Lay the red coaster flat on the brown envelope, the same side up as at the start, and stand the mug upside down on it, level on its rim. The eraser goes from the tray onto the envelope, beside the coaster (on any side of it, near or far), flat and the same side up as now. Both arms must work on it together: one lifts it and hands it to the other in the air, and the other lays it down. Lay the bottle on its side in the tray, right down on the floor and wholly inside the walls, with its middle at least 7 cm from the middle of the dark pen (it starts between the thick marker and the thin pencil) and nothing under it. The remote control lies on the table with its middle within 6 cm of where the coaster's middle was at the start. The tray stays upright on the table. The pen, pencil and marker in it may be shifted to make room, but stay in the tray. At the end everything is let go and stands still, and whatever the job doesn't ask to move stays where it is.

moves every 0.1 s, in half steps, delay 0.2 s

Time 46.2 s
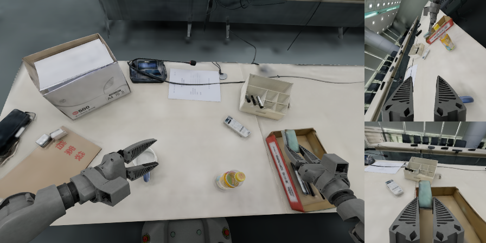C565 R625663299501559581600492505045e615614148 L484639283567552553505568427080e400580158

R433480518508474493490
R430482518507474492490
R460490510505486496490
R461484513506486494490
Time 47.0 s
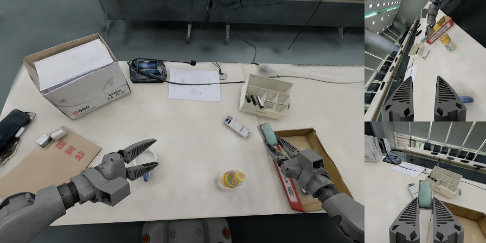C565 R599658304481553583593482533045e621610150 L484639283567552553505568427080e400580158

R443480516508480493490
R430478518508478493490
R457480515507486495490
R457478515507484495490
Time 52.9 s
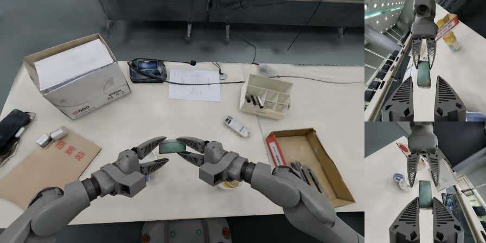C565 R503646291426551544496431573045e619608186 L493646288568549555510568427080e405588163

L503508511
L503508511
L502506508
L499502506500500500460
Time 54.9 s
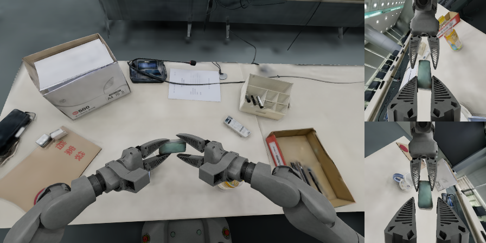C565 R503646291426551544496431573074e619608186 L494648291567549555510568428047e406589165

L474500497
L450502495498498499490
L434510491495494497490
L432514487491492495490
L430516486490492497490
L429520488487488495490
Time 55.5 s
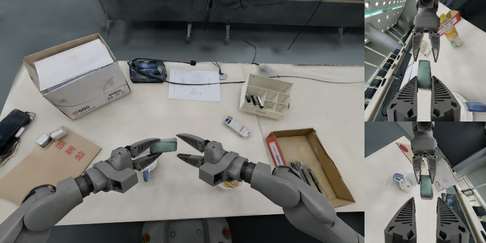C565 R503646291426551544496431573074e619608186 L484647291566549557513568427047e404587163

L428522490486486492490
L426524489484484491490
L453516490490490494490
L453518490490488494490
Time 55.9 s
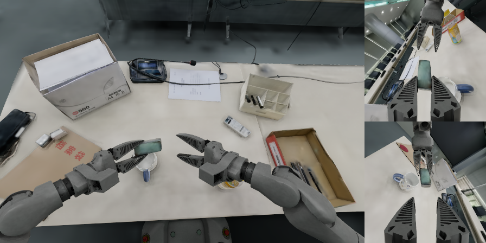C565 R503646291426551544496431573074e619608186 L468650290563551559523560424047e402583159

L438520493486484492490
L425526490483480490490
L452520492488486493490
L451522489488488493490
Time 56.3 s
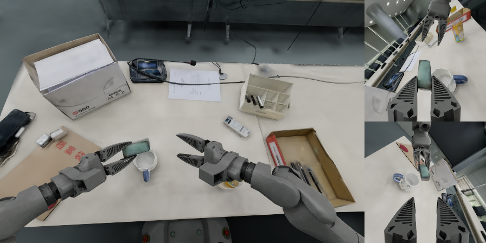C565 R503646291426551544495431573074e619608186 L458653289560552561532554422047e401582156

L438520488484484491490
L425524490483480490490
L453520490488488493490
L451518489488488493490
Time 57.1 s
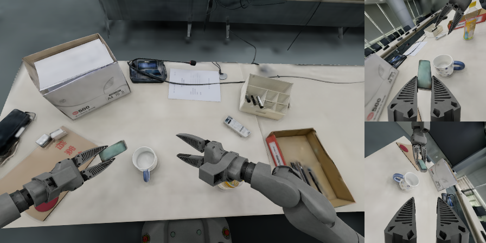C565 R503646291426551544495431573074e619608186 L435659286553557563552536423047e400580153

L440520485486484492490
L430526482483482490490
L452514492488486493490
L451510493490486494490
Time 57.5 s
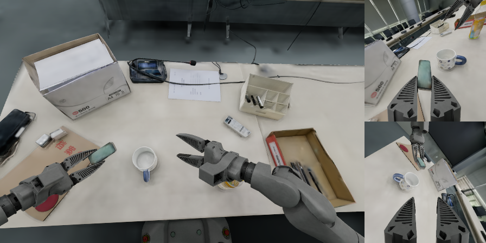C565 R503646291426551544495431573074e619608186 L424663283549560563562527426047e400579153

L440514489488484493490
L427518487484480491490
L453510494490486492490
L453512494490486492490
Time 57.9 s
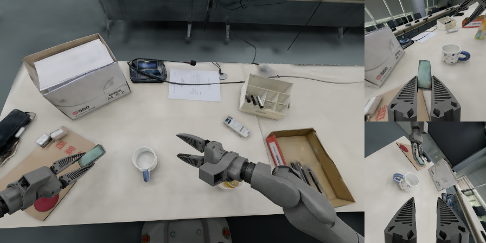C565 R503646291426551544495431573074e619608186 L413667281545564562570518431047e400578153

L444520489488484493490
L433526488486482492490
L456514494490488494490
L466518499494490494490
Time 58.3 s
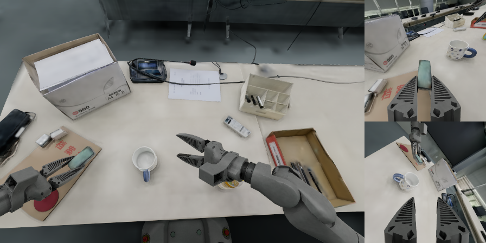C565 R503646291426551544495431573074e619608186 L401671278541567561577509437047e400578156

L471526498494490494490
L471528498494490494490
L476522498495494497490
L481518501497494498490
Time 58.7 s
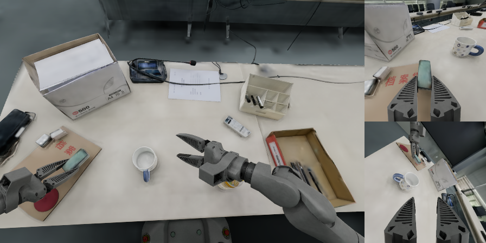C565 R503646291426551544495431573074e619608186 L393677277539570560583503444046e400579160

L489508503
L496510500
L498514499
L500514500
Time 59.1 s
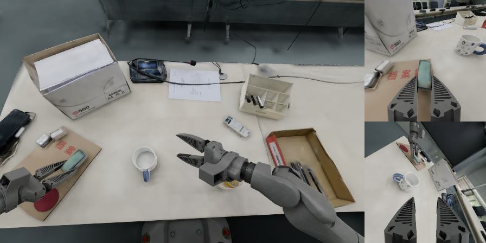C565 R503646291426551544495431573074e619608186 L391680276538570560584501446046e401580162

L499510502
L499508502
L499510502
L500510500
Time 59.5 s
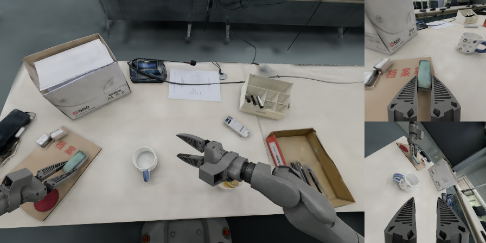C565 R503646291426551544495431573074e619608186 L390683276538570560584501446046e401581164

L500506500
L500502500498500499529e497492505
L503500499498500499529e497490505
L496496503500498500522
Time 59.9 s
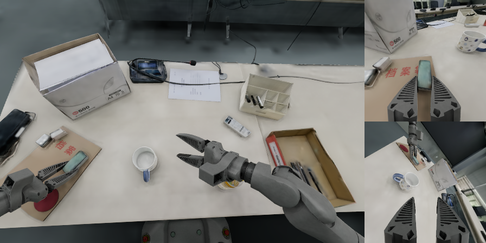C565 R503646291426551544495431573074e619608186 L390685276538570560584501446050e402582165

L496496503
L501500498
hold
hold
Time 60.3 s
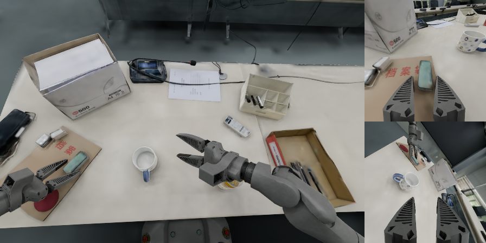C565 R503646291426551544495431573074e619608186 L390684276538571560584501446074e401581166

hold
hold
hold
hold
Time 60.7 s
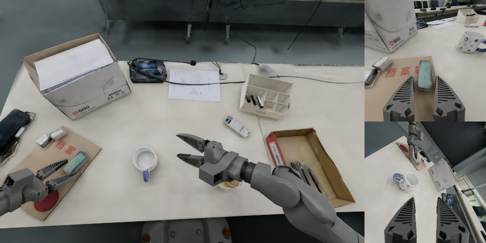C565 R503646291426551544495431573074e619608186 L390684276538571560584501446074e401580165

L499480490
L495460481503500499500
L510450469506496497500
L531450465508494493500
L561478461509494491500
L574496470513494489500
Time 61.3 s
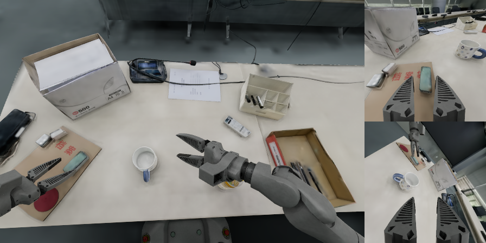C565 R503646291426551544495431573074e619608186 L391673276538566565586502449074e399577156

L578502475514494487500
L577496486516492488515
L578492491517490491515
L580492492517488489509
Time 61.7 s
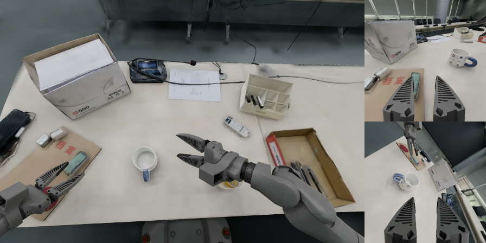C565 R503646291426551544495431573074e619608186 L405669272538555575589501454080e402580140

L550494493511492492500
L547492494510492494513
L558484498515488494513
L575486494516486493508
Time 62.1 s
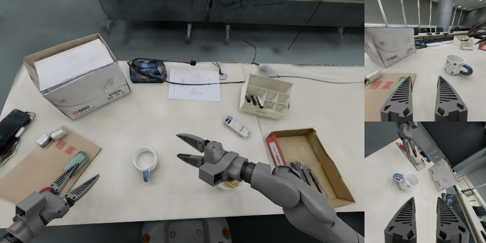C565 R503646291426551544495431573074e619608186 L417667271535546582592500461093e407585130

L548494492509492496500
L545490493511490497513
L556484494514484496513
L575484489516482493508
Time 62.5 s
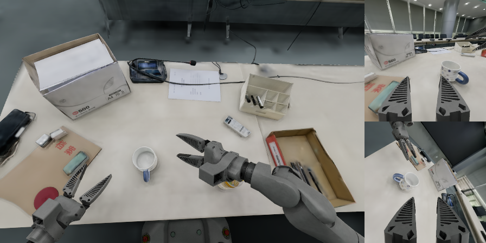C565 R503646291426551544495431573074e619608186 L427666271530539587595499467103e413589123

L543488492509488496500
L541488493509488496508
L555486492513484498507
L572484490516480495505
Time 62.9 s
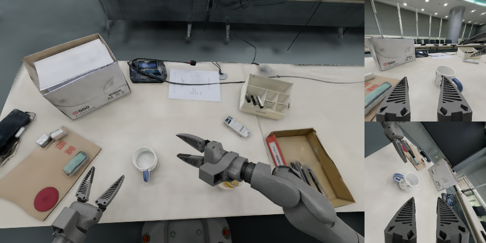C565 R503646291426551544495431573074e619608186 L438664269522531593597498477114e421594116

L540484495511488497500
L539490496510488499500
L554494493515482502500
L565494490517482498500e584542489
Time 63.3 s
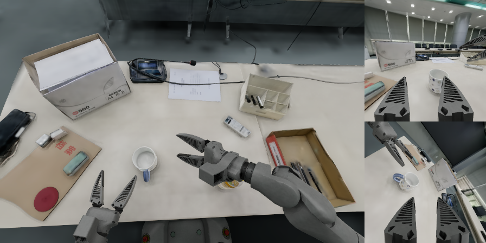C565 R503646291426551544495431573074e619608186 L449662268513524596599497487118e431599112

L536494497513486498500
L528500499509488500500
L529504498510490503500
L529506498508492502500
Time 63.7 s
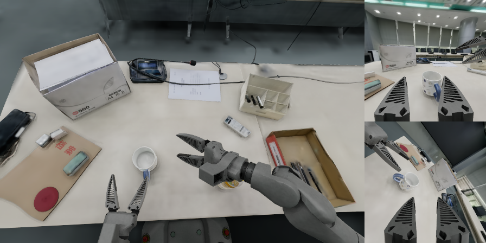C565 R503646291426551544495431573074e619608186 L460663266502515599600498498118e444606110

L522504501507494504500
L520502502507494504500
L516500500506494501500
L513500501
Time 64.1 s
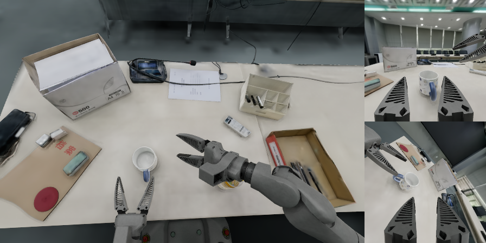C565 R503646291426551544495431573074e619608186 L465664265497511599600500503118e450609112

L512498502503498502500
L512498502
L513498501503498502500
L513500501505496503500
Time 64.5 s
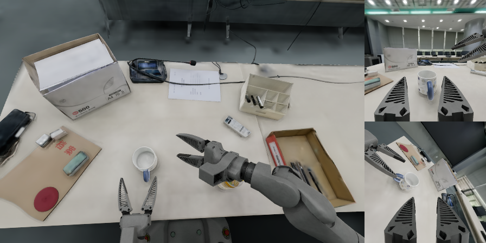C565 R503646291426551544495431573074e619608186 L467665265494509599600500506118e453611113

L511498501
L505496503
L503494504
L503496504
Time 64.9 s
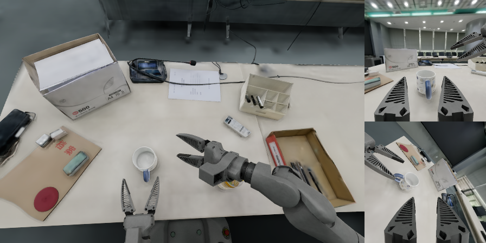C565 R503646291426551544495431573074e619608186 L469666264492508599600500508119e455612114

L503496502
L503496502
L502496501
hold
hold
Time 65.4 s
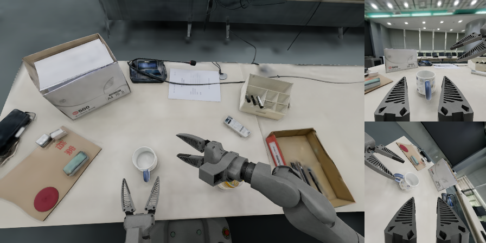C565 R503646291426551544495431573074e619608186 L469665264492507599600501508119e455612115

L500516525
L500532550
L499528552
L500528553
L500532553
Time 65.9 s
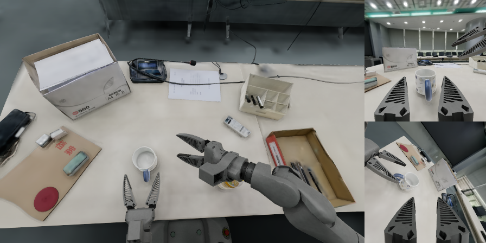C565 R503646291426551544495431573074e619608186 L469669270492507599600501508119e455615120

L499528552
L499514531
L500512525
L501516523
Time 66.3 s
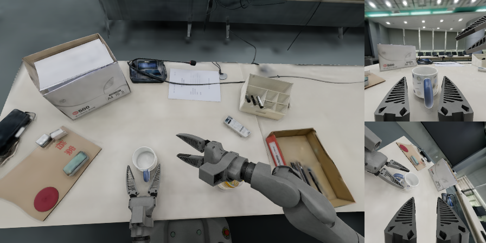C565 R503646291426551544495431573074e619608186 L469675279492507599600502507119e456619131

L500514525
L500510521
L499510518
L499508513
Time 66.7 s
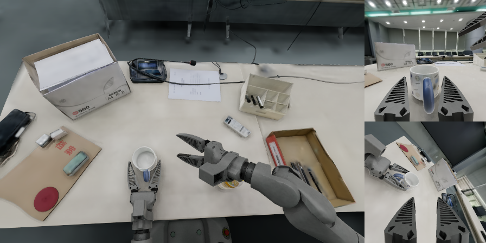C565 R503646291426551544495431573074e619608186 L469678283492507599600502507119e456621136

L500506512
L500506512
L500508512
L500508509
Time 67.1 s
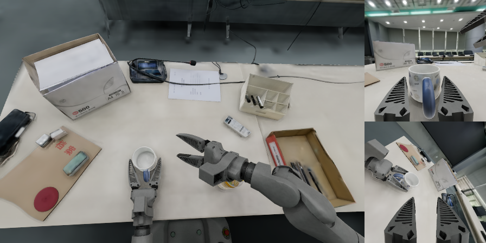C565 R503646291426551544495431573074e619608186 L469679286492507599600502507119e456621140

L499504506
L500502504499500497460
L500502500499500497460
L500502500499500497473
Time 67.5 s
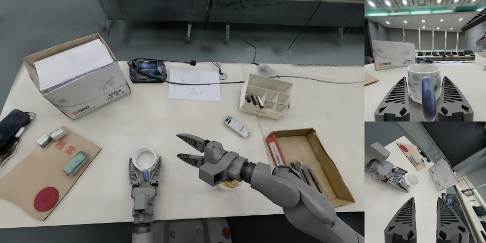C565 R503646291426551544495431573074e619608186 L468680287493506600600501507106e456622142

L500502500498500499473
L500502500500500500473
hold
hold
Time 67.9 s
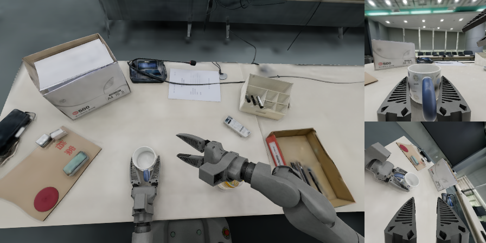C565 R503646291426551544495431573074e619608186 L469680287493507600600501507105e456622142

hold
hold
L495480497500500504490
L489456491500500509490
L475444479500498521490
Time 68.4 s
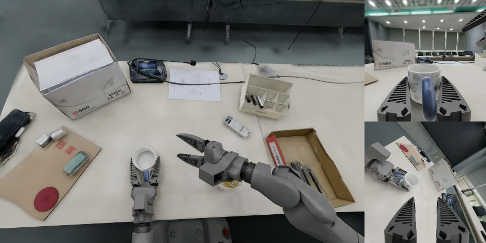C565 R503646291426551544495431573074e619608186 L468680287493507599600501507105e456622141

L463450468500498530490
L454462463500498537490
L451468461500498541490
L451476461500498541490
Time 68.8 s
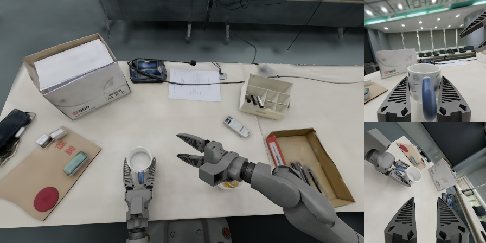C565 R503646291426551544495431573074e619608186 L463670284491506599598516508105e453619132

L453480460499498538490
L453484460499500538490
L452484462500502541490
L451486464500502541490
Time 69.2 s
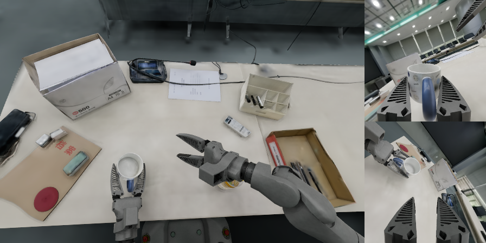C565 R503646291426551544495431573074e619608186 L453666275488503599588546509105e447614123

L453486465498502540490
L453486465495500541490
L455486466495500541490
L456486468494500540490
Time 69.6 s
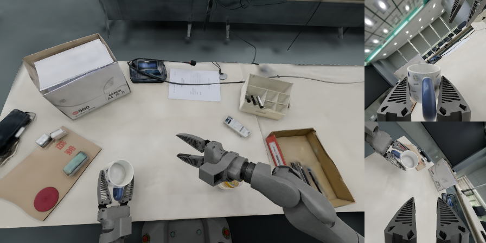C565 R503646291426551544495431573074e619608186 L444664269488501599574567508105e442610119

L455486470492500539490
L455486470492498539490
L455486470492498539490
L455486475492496539490
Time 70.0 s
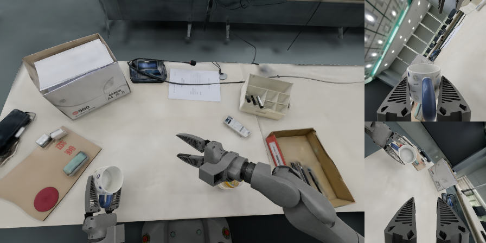C565 R503646291426551544495431573074e619608186 L435662263487503599553585504105e438605113

L456486476492496539490
L457484478492494539490
L457484478492494539490
L458486481492492539490
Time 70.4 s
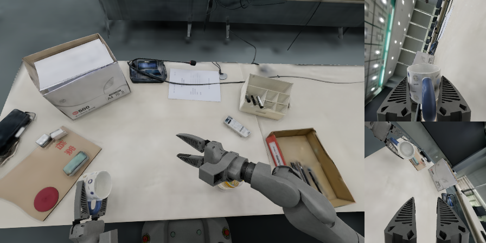C565 R503646291426551544495431573074e619608186 L426660259483505598528596500105e436600108

L458488481492492539490
L457488483490492538490
L457488483490492538490
L455488486492494539490
